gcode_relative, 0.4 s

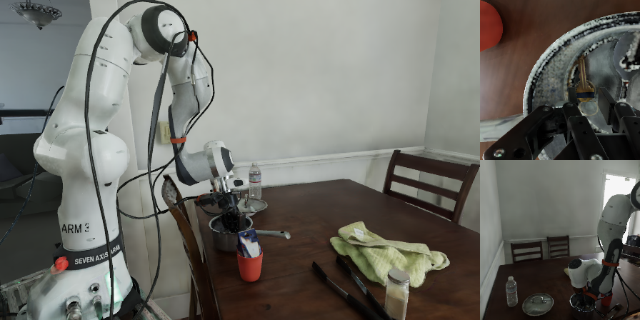R 428 -26 35, -4 -37 -93, 11 92 -37, 29. Camera -137 -623 498, 68 70 -22, 71 -71 -3

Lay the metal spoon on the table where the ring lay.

G91 G1 X0.1 Y20.2 Z12.0 A15.0 B-1.7 C-0.3 S29.7
